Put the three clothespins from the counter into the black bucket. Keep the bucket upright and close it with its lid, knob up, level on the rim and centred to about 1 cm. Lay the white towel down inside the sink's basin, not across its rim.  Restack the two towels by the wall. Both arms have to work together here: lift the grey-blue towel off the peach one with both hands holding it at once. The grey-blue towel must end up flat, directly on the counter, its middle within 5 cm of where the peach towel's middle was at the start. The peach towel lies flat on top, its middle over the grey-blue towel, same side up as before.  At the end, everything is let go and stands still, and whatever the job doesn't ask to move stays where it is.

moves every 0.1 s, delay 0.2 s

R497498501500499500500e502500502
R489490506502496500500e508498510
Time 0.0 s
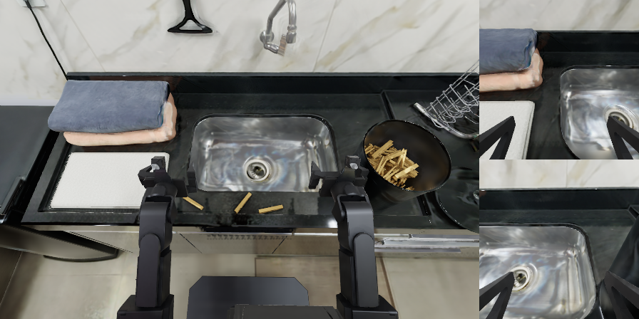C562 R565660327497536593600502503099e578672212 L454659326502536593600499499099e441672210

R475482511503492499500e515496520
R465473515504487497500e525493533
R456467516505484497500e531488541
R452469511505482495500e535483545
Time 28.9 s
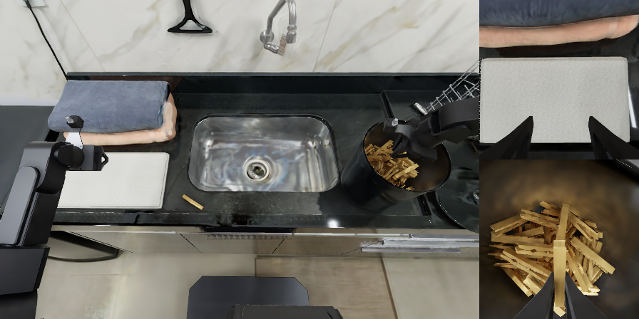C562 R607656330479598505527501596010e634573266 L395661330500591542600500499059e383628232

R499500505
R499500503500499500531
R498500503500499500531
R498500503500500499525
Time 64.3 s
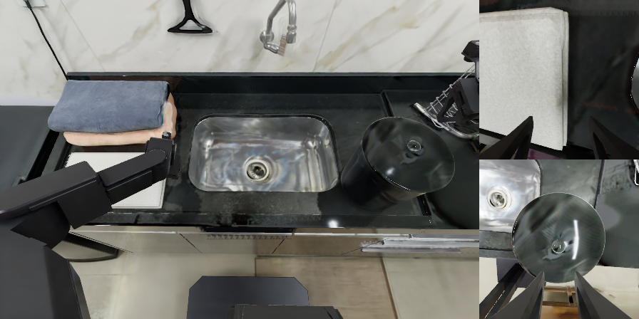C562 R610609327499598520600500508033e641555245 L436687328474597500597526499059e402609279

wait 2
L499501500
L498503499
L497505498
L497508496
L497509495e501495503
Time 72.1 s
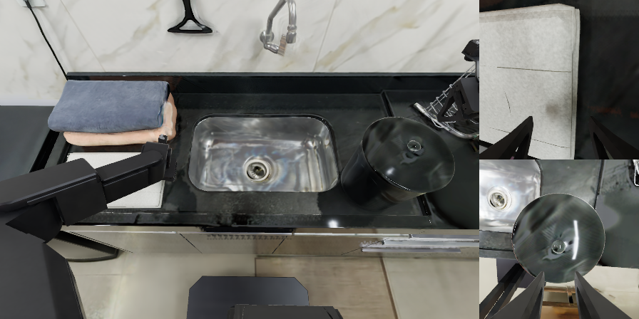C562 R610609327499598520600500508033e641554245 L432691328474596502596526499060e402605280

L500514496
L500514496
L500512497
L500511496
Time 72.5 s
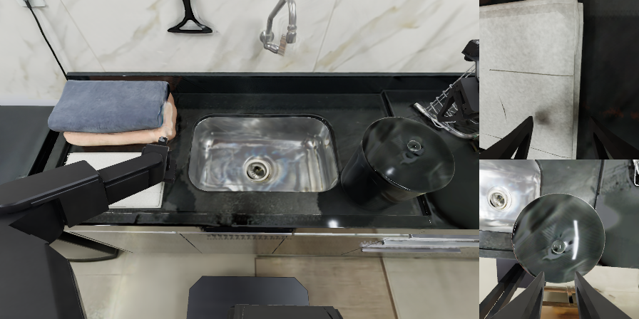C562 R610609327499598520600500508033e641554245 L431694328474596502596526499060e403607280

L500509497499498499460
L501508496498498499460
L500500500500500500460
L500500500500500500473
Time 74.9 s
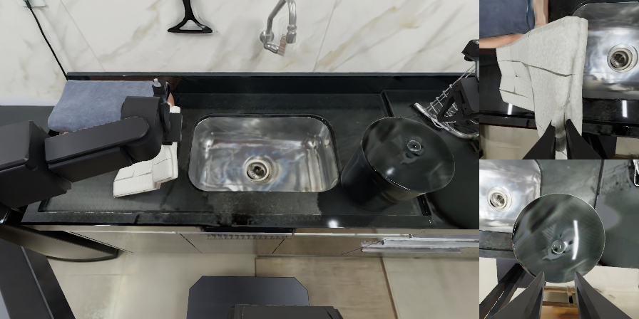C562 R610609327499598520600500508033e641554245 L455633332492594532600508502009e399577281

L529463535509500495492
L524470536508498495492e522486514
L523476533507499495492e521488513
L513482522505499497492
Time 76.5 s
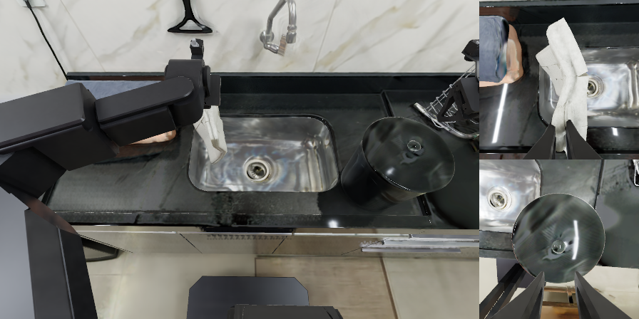C562 R610609327499598520600500508033e641554245 L477623352500589546600501498009e416574293

L502505503
L501502503
L502500503
L502500503
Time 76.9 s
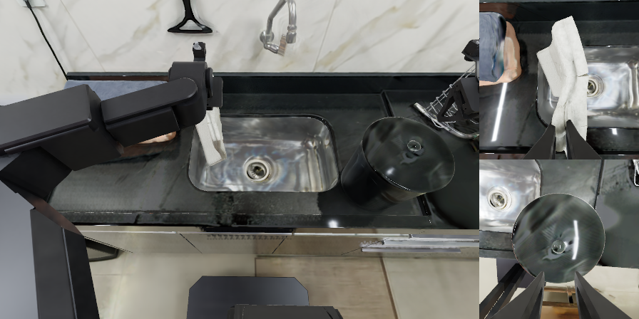C562 R610609327499598520600500508033e641554245 L478625352500589545600501499009e417576294

L502499503
L501500502
hold
hold
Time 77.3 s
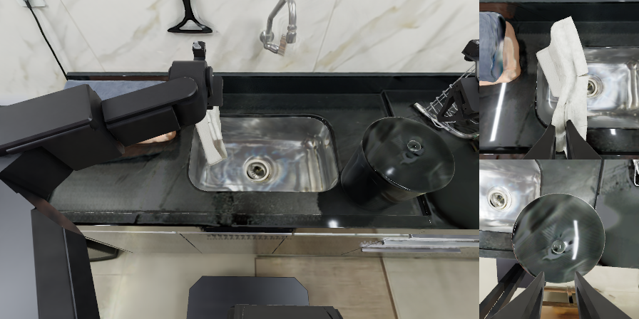C562 R610609327499598520600500508033e641554245 L478625353500589545600500500009e418576294

hold
hold
L504500499498501500492
L508500498496501500492
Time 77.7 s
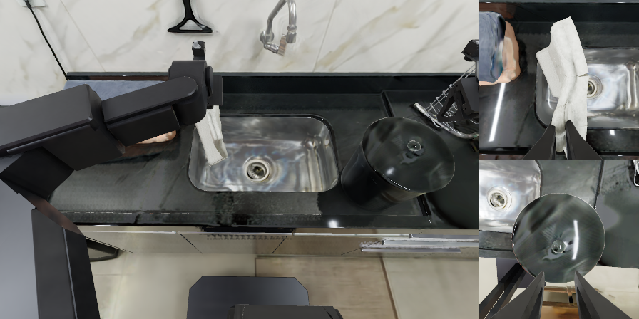C562 R610609327499598520600500508033e641554245 L478625353500589545600500500009e418576294

L515499496493500501492
L520499494490500501492
L522499496491501501492
L519502499493501500492
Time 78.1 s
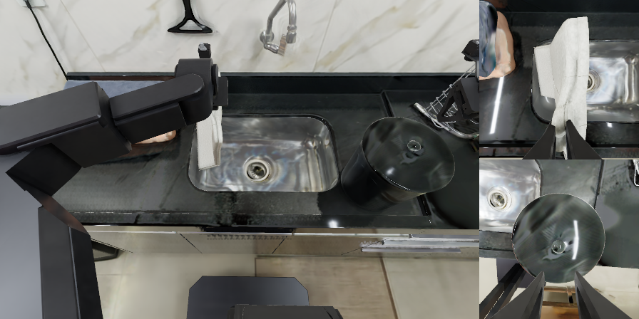C562 R610609327499598520600500508033e641554245 L483627351501593537600499499009e421576296

L511515500495500500492
L507527502498500499492e508513504
L502537500
L498538497497499500492
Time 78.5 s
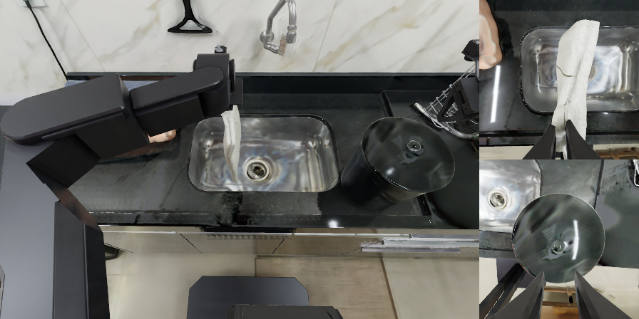C562 R610609327499598520600500508033e641554245 L491629351503595530600497498009e428576299

L498530499499499499492
L498516500
L499510501
L499507504
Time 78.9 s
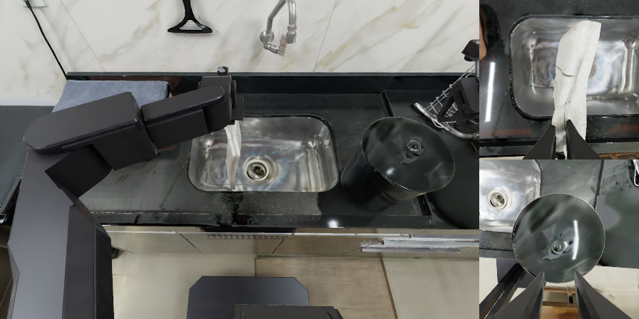C562 R610609327499598520600500508033e641554245 L491644349505596526600495499009e429585299

L499510502501500499492
L500511499
L500510499
L499507501
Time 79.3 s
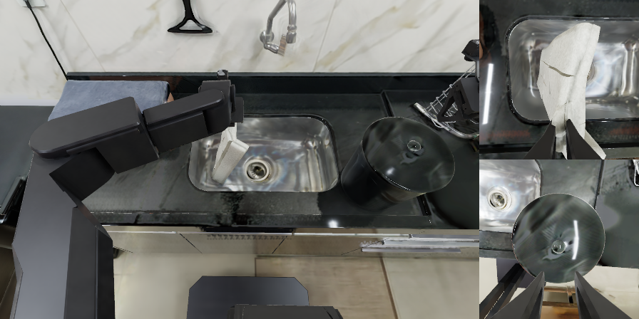C562 R610609327499598520600500508033e641554245 L491646351506596528600494499009e429587299

L499509500
L499512499500500500492
L499513498e498513498
L497512497
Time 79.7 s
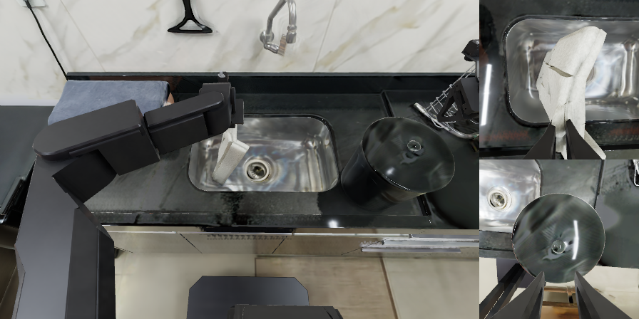C562 R610609327499598520600500508033e641554245 L492648351507595529600493499009e429590299

L498511495
L497510495
L497511495
L497510495
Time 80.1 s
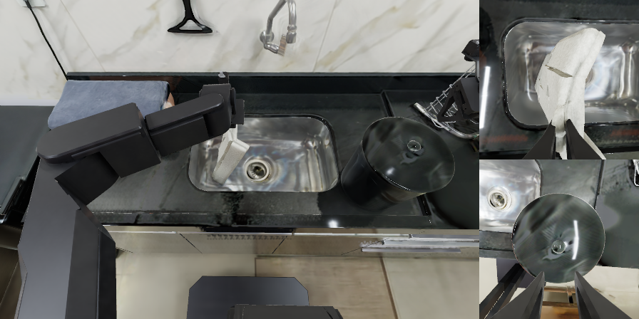C562 R610609327499598520600500508033e641554245 L492648352508595531600492499009e428591299

L497510495
L497509496
L498508497
L498508497
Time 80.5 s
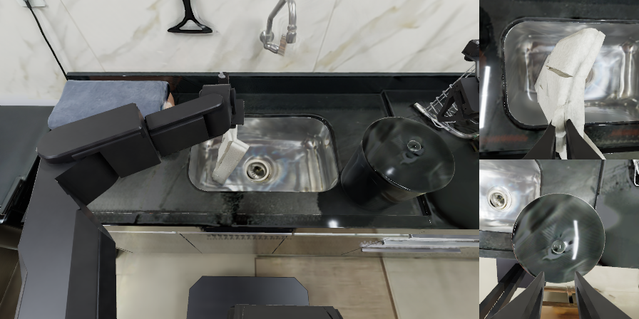C562 R610609327499598520600500508033e641554245 L492648352508595530600492499009e428592299

L497508497
L497508497
L497507497
L497507497
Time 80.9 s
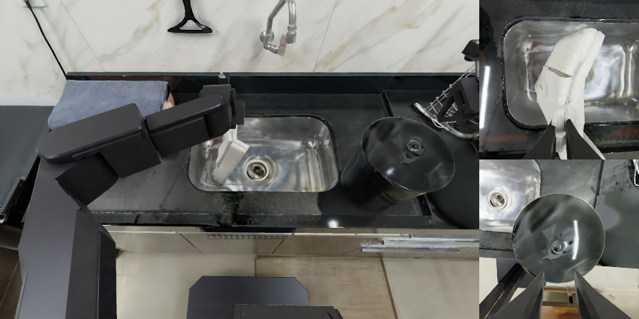C562 R610609327499598520600500508033e641554245 L492648352508595530600492498009e428592299

L497507497
L497507497
L497507497
L497507497
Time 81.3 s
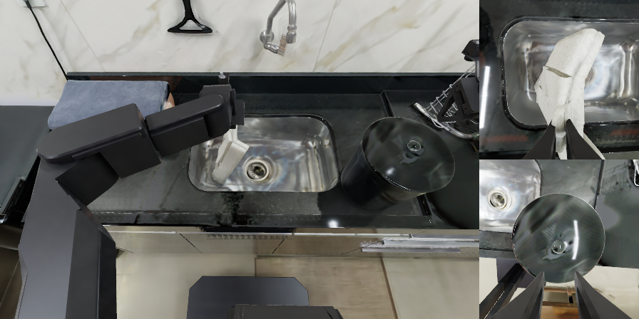C562 R610609327499598520600500508033e641554245 L492649352508595530600492498009e428592299

L497506498
L497506498
L497506498
L502509498499500500492
L507512499499500499492
L519518499500500496492
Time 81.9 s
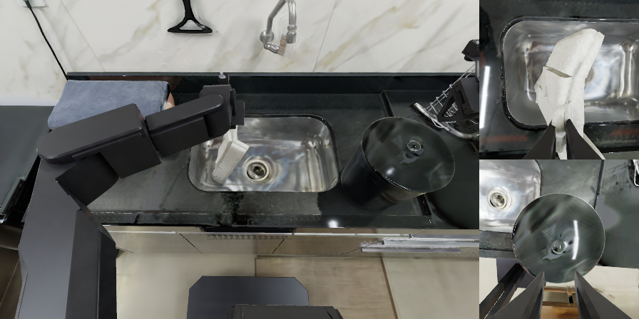C562 R610609327499598520600500508033e641554245 L492649352508595530600492498009e428592299

L527523499500499495492
L530528497499499495492
L528532498499499495492
L519531497498498496492
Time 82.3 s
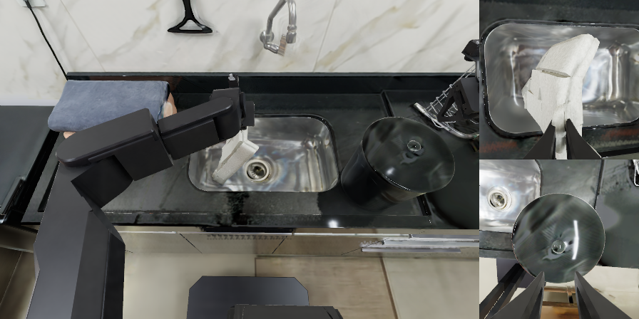C562 R610609327499598520600500508033e641554245 L503651353515593533599485497009e434598299

L511533499498496497492
L510537501499496496492
L508538499498496497492
L506541499498495497492
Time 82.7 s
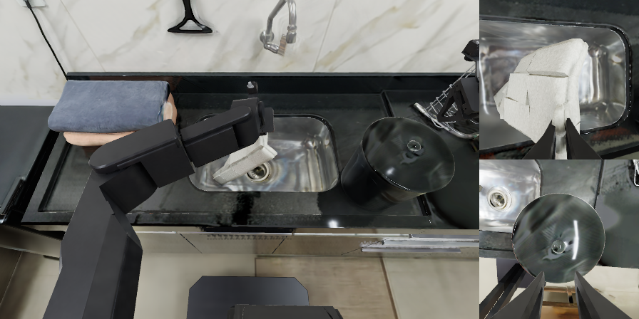C562 R610609327499598520600500508033e641554245 L517656353526590536597475494009e442607299

L505541503499495497492e511535488
L502539502498495497492
L512530500499496494492
L525515504503499492492
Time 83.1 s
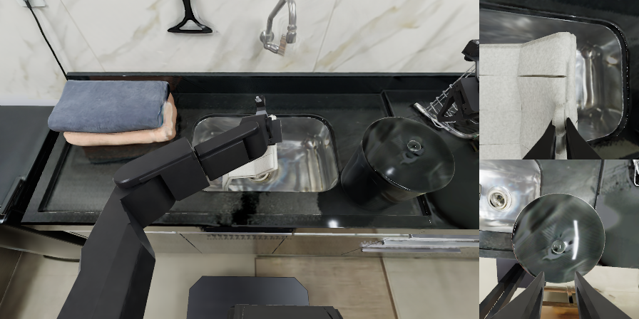C562 R610609327499598520600500508033e641554245 L523671352529588537595470497009e448619296

L530509502502500492492
L524517499501500493492
L516526501501499493492
L510524502500498494492
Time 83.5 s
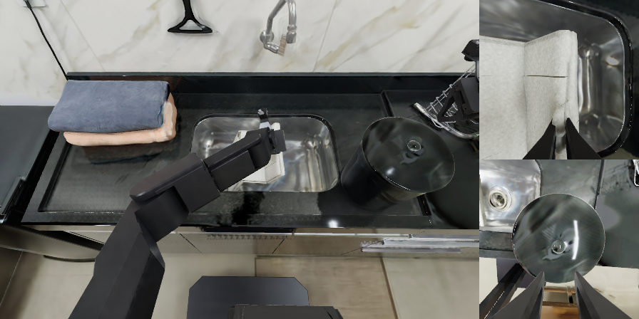C562 R610609327499598520600500508033e641554245 L531680352537584540592461497009e453629292

L511523501500498494492
L514523502501498493492
L513523499500499495492
L512526498499499495492
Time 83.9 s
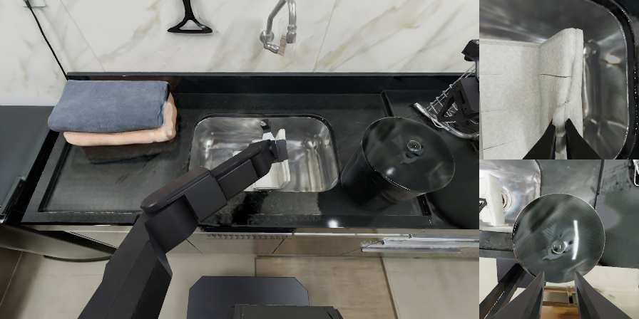C562 R610609327499598520600500508033e641554245 L536692352543580542588453497009e457636288

L514527500500499493492
L511525500499498495492
L509525499499498496492
L509523501500498495492
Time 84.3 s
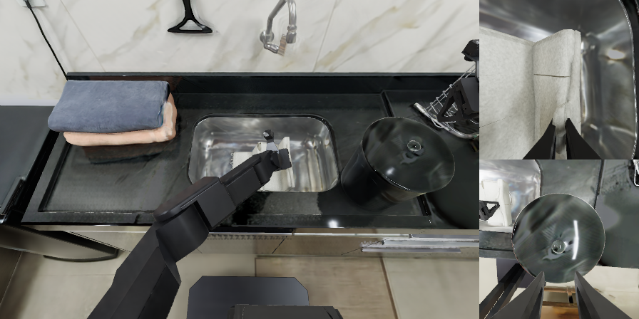C562 R610609327499598520600500508033e641554245 L542703350550576542584446497009e463640284

L506518500499498497528
L503511500499498498528
L502501503500499498522
L500497504
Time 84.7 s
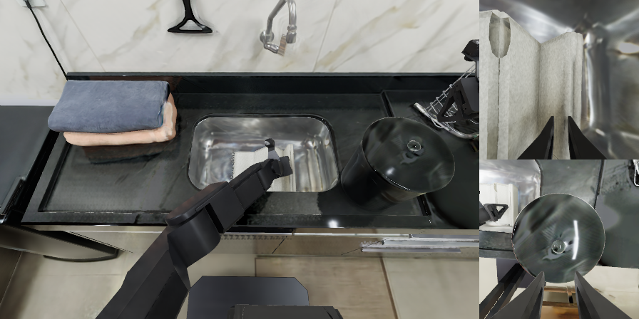C562 R610609327499598520600500508033e641554245 L545712349553573543582442498023e469642282

L498488503
L496480502
L492462499503501499500
L481452500503500500500
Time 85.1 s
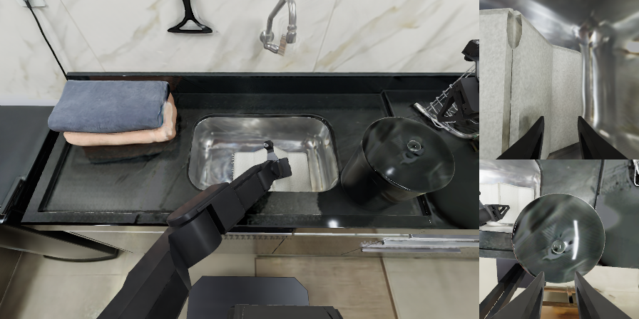C562 R610609327499598520600500508033e641554245 L544713348552574542582443500036e468642282

L477442499506501502500
L477437497508501505500
L479434496510502507500
L478434496512502509500
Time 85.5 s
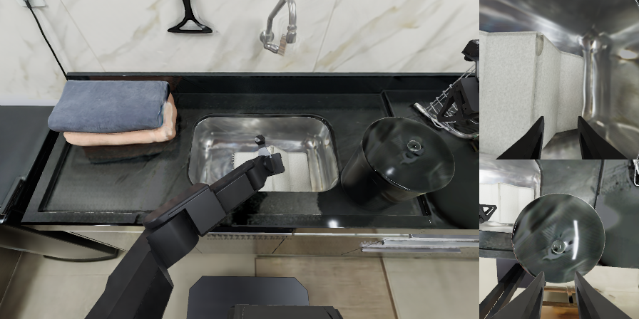C562 R610609327499598520600500508033e641554245 L533701346545578544586449504036e454643281

L476431500513502511500
L475430501512502511500
L478438500511502510500e480471515
L480446500510502509500e483473513
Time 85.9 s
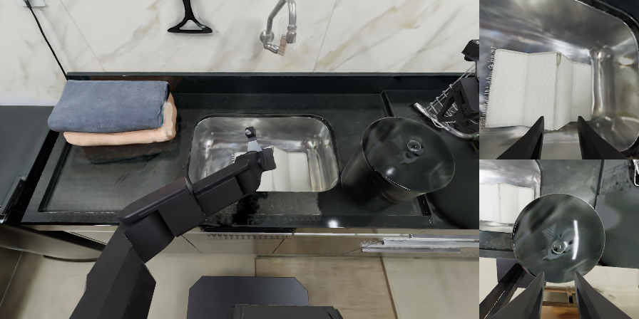C562 R610609327499598520600500508033e641554245 L520683343529580552593464503036e443638284

L488464497506502505500
L493471501506502503500
L496480503504501502500
L500486503503502501500
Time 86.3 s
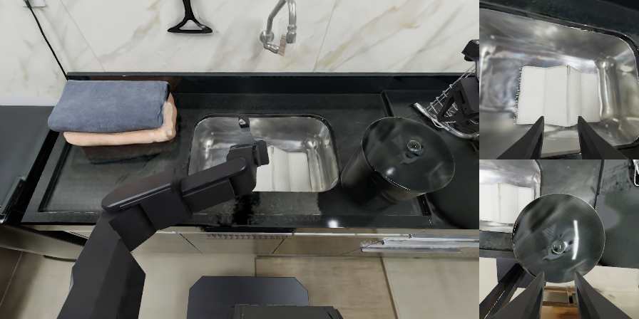C562 R610609327499598520600500508033e641554245 L512669342521579558597474501036e437631288

L500487504503502500500
L500488504503502500500
L499488504503501500500
L498488504
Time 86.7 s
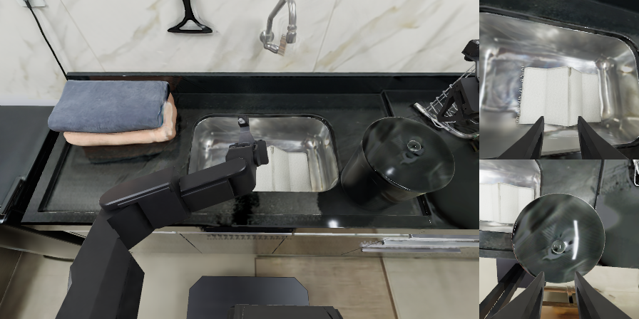C562 R610609327499598520600500508033e641554245 L511667342520578559597475500036e437629288

L499490504
L500495502
L500499501
hold
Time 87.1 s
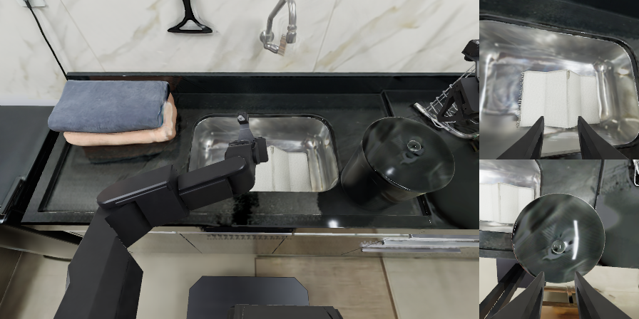C562 R610609327499598520600500508033e641554245 L511665343521577561597475499036e436628289

hold
L499498502e499499500
L495495508504500500500e496500499
L489490516508500500500e492502496
L481487524511498500500e487504493
L474485529513497499500e483507489
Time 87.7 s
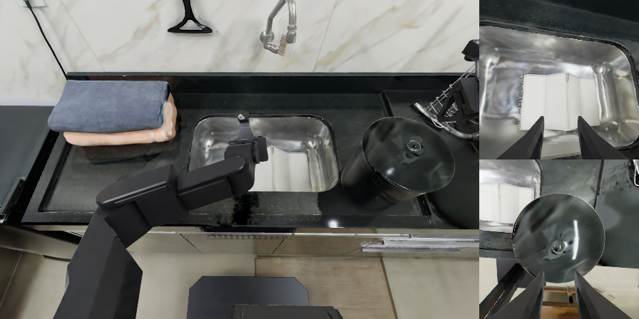C562 R610609327499598520600500508033e641554245 L511663345521574564597476496036e435628289

L467482532515498501500e480509486
L455486532516497503500e476512482
L447487532517496505500e473512479
L441483531519496508500e472511477
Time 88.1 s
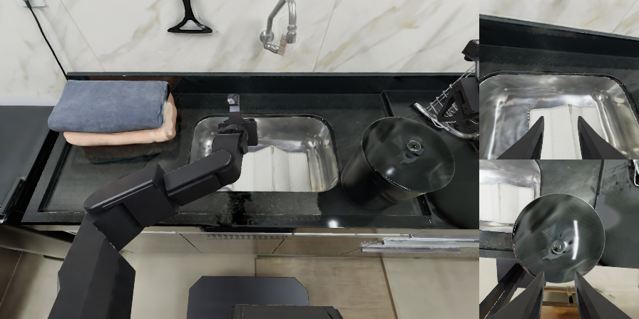C562 R610609327499598520600500508033e641554245 L505651355522557579597478489036e430628287

L438481527520497511500e472510475
L434483522519498515500e470509473
L431487517517498518500e470508471
L429490512515498521500e470506469
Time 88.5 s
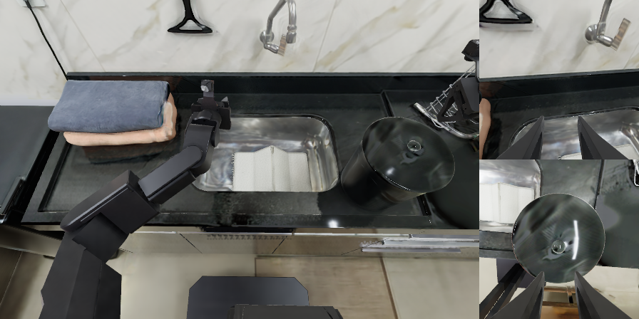C562 R610609327499598520600500508033e641554245 L484636369518526595598499482036e417631278

L429495507513498524500e470504468
L429502503510499526500e470502467
L429510499505499529500e471500466
L426516496501498530500e472498465
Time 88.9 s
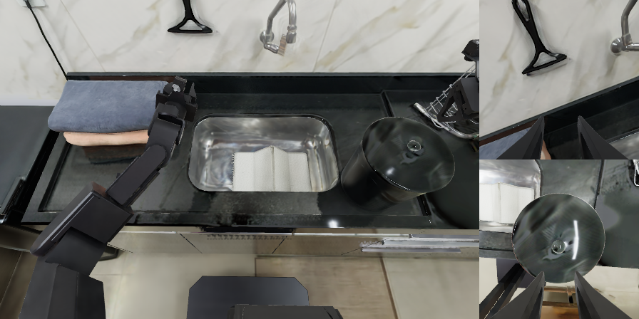C562 R610609327499598520600500508033e641554245 L460627373516504599591538484036e405631267

L426521492498499530500e474496466
L423526489494498529500e475494466
L420530486491496528500e477493468
L418531483488495527500e480492469
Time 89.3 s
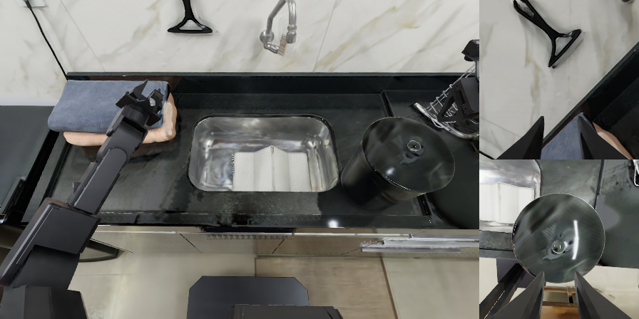C562 R610609327499598520600500508033e641554245 L436630371518507598562577483036e394629255

L418531479486494524500e482491471
L418528475485493521500e483490473
L421526472484493519500e485489475
L426521471485492516500e488490478
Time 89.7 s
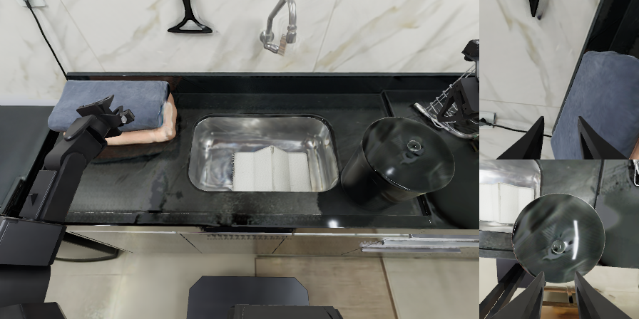C562 R610609327499598520600500508033e641554245 L407640365508527596526592471036e386625244

L433517471487491513500e490492481
L443515472488492510500e492493483
L453513475489493508500e494494487
L464510480492494505500e496496490
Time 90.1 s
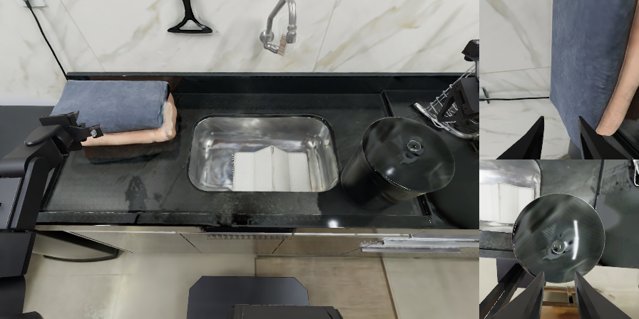C562 R610609327499598520600500508033e641554245 L381646355491545589505589455036e381621236

L476508487495496502500e498498493
L486509492497497500500e499500495
L492509494
L494508495
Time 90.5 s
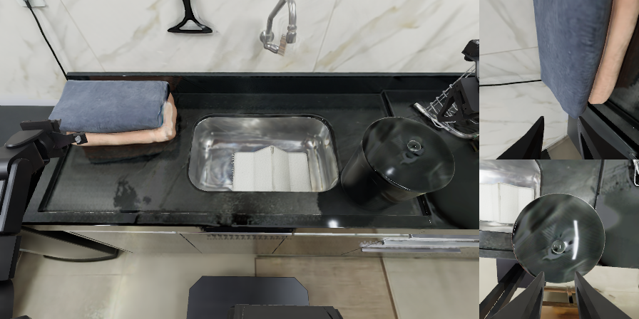C562 R610609327499598520600500508033e641554245 L371647350483551584501585448036e379619234

L494508495
L494508495
L494508495
L494506496
L497503498
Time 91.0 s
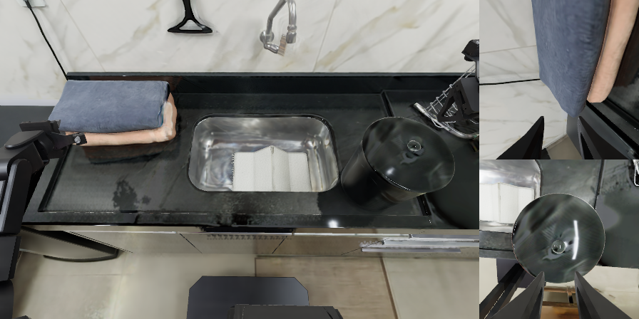C562 R610609327499598520600500508033e641554245 L370647349483552584501585447036e379619233

L499501499
hold
hold
hold
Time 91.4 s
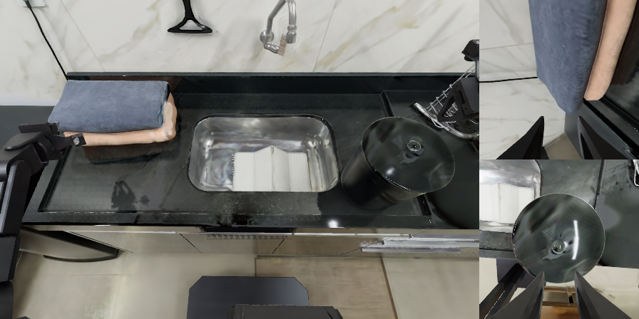C562 R610609327499598520600500508033e641554245 L369648349482553583502585447036e379619233

hold
L502508500
L504517500
L504524502500499499500
L506525505
L508523506
L507520505
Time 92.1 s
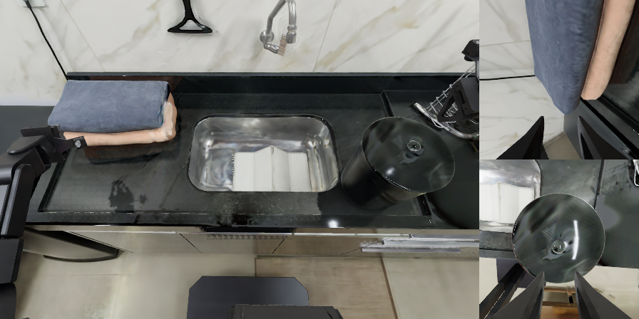C562 R610609327499598520600500508033e641554245 L368652349480551584503586448036e380621233

L506515505
L506511507
L506509509
L505507510
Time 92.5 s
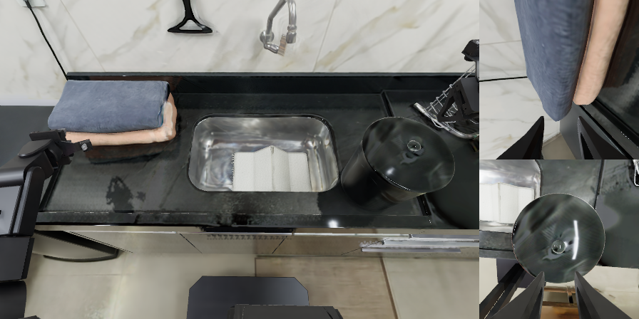C562 R610609327499598520600500508033e641554245 L368658349480552583503585447036e381623234

L506503512
L505502512
L506502509
L507500507
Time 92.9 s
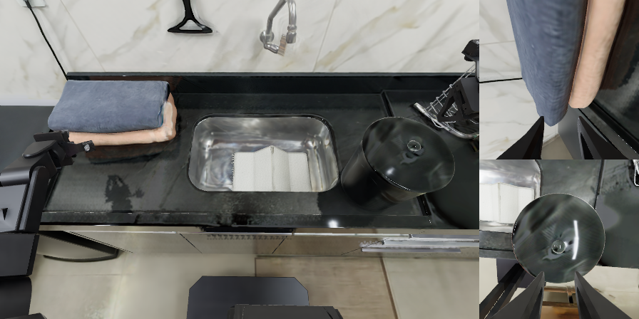C562 R610609327499598520600500508033e641554245 L367661351480553582503584447036e382624236

L508498506
L508498506
L508498507
L508498507
L506498505
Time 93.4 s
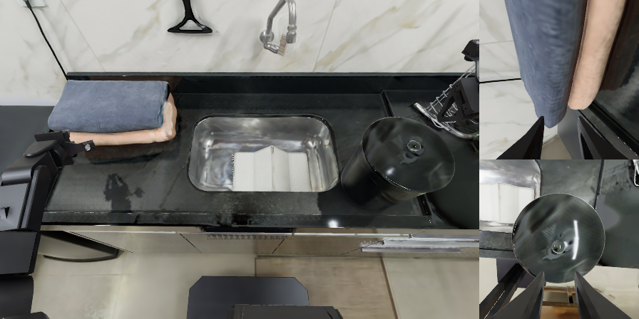C562 R610609327499598520600500508033e641554245 L367662351480553582504584446036e383624237

L503499502
hold
hold
hold
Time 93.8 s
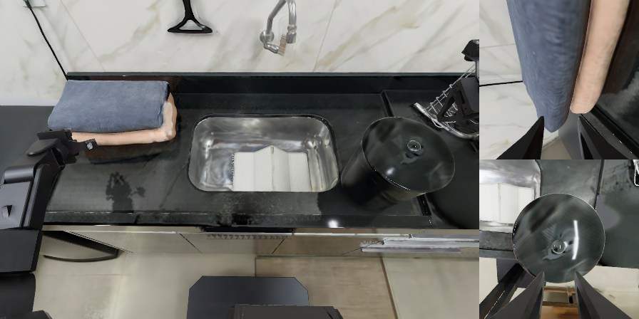C562 R610609327499598520600500508033e641554245 L369662353481553583503585447036e383625238

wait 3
L500500502
L499501504
L498502506
L496504505
L495505504
L495505504
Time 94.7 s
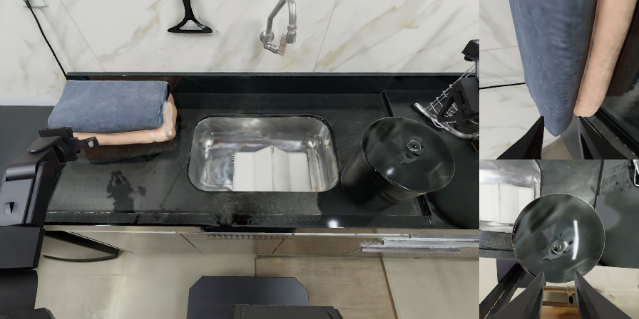C562 R610609327499598520600500508033e641554245 L369661355481552583503585447036e384625239

L495505505
L496504504
L495504504
L495505504
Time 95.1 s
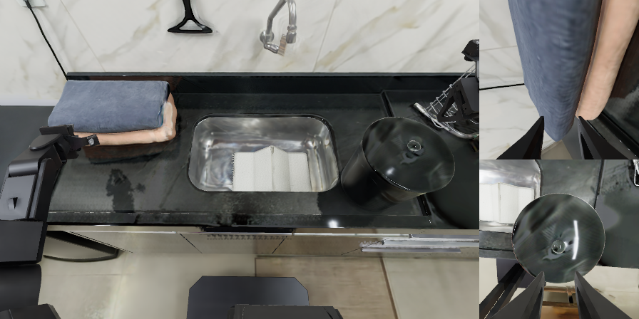C562 R610609327499598520600500508033e641554245 L368662357481552583503585447036e384624242

L496505503
L497506503
L496507504
L496507505
